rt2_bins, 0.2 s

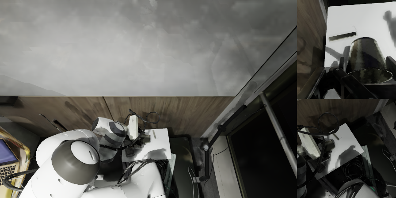R 318 28 82, 1 -67 -74, -100 -2 1, 70. Camera -2 6 1054, 54 -1 -84, -2 -100 0

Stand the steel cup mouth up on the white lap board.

0 128 128 132 131 129 128 170
